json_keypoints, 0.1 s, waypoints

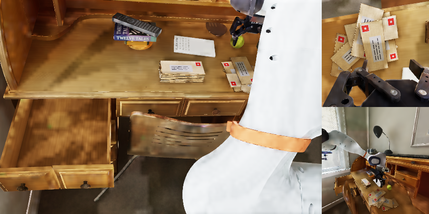R 589 -394 118, -7 3 -100, 37 93 1, 87. Camera -70 233 713, 58 -29 -76, -32 -94 11
{"arm": {"points": [597.1, -398.5, 238.1, 569.6, -444.3, 118.0, 609.0, -344.6, 118.8]}}

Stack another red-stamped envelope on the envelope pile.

{"arm": {"points": [598.2, -409.9, 240.2, 573.4, -456.5, 119.8, 605.5, -354.1, 121.4]}}
